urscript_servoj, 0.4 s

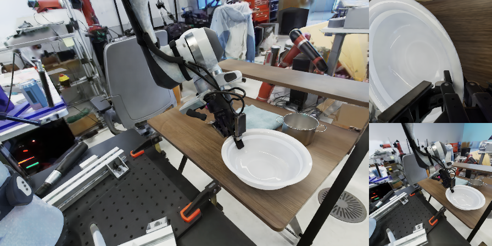R joints 4 36 1 -121 -57 137 55, 513 -47 51, -3 -56 -83, 0 83 -56, 12. Camera 182 -333 427, 42 72 -55, 81 -57 -14
servoj([0.0680, 0.6272, 0.0258, -2.1203, -0.9880, 2.3879, 0.9652])
rq_move(220)

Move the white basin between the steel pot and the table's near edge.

servoj([0.0666, 0.6261, 0.0180, -2.1301, -1.0197, 2.4291, 0.9843])
rq_move(255)
